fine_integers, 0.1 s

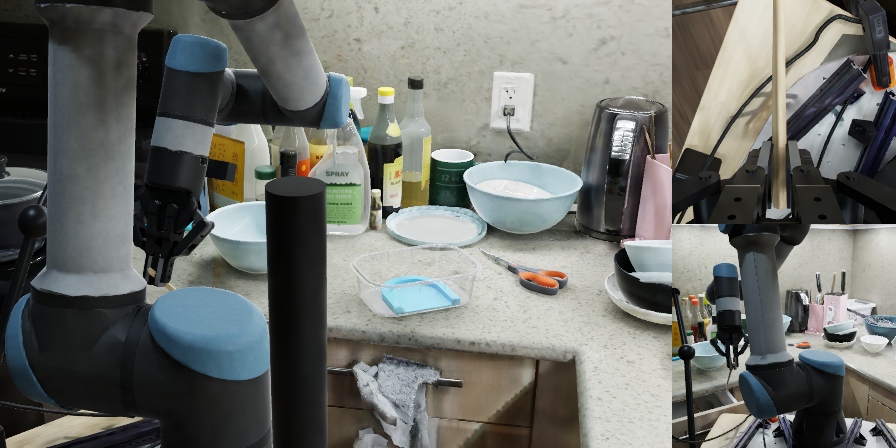R 98 263 149, -37 -13 -92, 43 -90 -4, 7. Camera -443 -673 631, 63 69 -37, 74 -67 0
9751,26300,14947,29530,6768,-6198,687

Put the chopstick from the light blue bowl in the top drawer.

10293,28962,9319,29272,8436,-5878,21
